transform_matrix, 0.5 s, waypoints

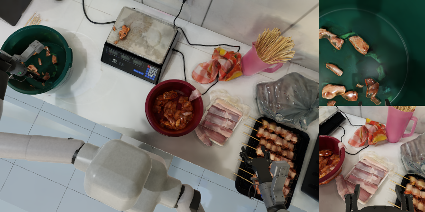R 261 -417 273, 73 32 -61, 40 -92 -1, 70. L 207 643 53, 1 0 -100, -22 -97 0, 46. Camera 190 -41 1078, 11 4 -99, 38 -93 0
right matrix: 0.558 0.398 0.728 0.261 0.235 -0.918 0.321 -0.417 0.796 -0.008 -0.606 0.273; gripper: 0.070
left matrix: 0.975 -0.223 0.006 0.207 -0.223 -0.975 -0.002 0.643 0.006 0.001 -1.000 0.053; gripper: 0.046

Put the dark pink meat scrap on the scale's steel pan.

left matrix: 0.973 -0.231 -0.004 0.218 -0.231 -0.973 -0.002 0.642 -0.004 0.003 -1.000 0.034; gripper: 0.047
